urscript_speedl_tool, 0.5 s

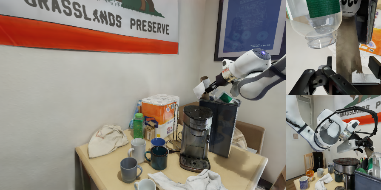R 407 152 857, -23 57 79, -77 39 -50, 68. Camera 575, 0 21 98, 100 0 0

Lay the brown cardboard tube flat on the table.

speedl(in_tool([0.001, 0.000, 0.027, 0.00, 0.00, 0.00]), a=5)
rq_move(58)
